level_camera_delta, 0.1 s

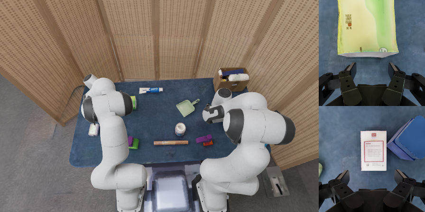R 369 1109 602, 10 99 14, 85 -1 -53, 85. L -373 1161 726, 32 95 -2, 1 -3 -100, 60. Camera 1211, -2 86 52, 100 2 0

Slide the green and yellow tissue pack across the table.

R500500500500500500501 L537511510503504498500
